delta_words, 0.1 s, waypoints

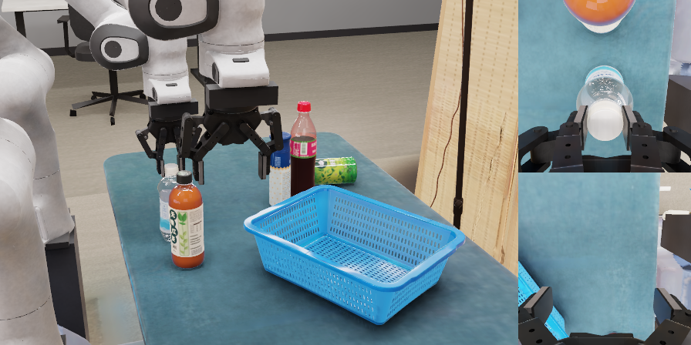R -41 382 902, -2 100 1, -97 -1 -24, 85. L -183 517 1278, 0 100 0, -95 0 -31, 29. Camera 684, 0 38 92, 100 0 0

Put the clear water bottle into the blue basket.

L left 1 up 14 away 1 tipaway 0 close 28
